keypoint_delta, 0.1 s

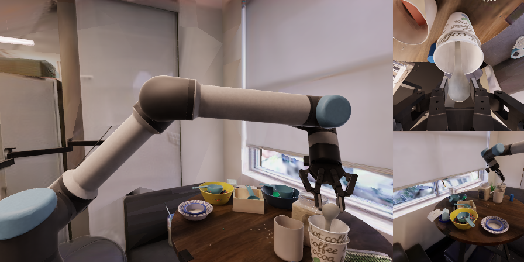R 336 219 476, -23 82 -53, 92 0 -39, 33. Camera 414, 0 6 100, 100 1 0

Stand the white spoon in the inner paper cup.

R500527500529499487468499513
